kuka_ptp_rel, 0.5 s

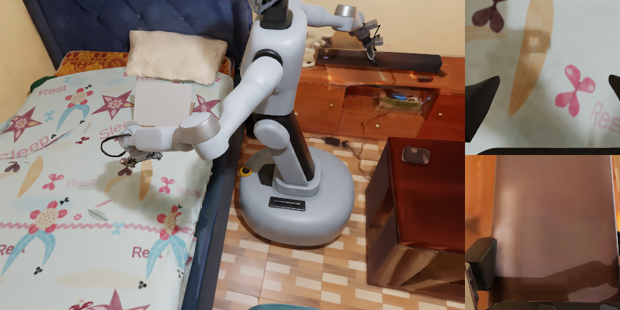R joints 55 -57 -91 36 145 5 57, -513 -723 243, -56 -2 -83, 3 100 -5, 91. L joints -50 -19 106 -95 -55 23 38, 468 331 378, 22 -38 -90, -86 -51 0, 98. Camera -147 1185 1489, 18 -64 -75, -98 -21 -6

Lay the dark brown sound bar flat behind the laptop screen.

R: PTP_REL {A1 -2.98, A2 -4.08, A3 0.17, A4 7.63, A5 -0.43, A6 -0.19, A7 -0.61}
R: GRIP(50.5)
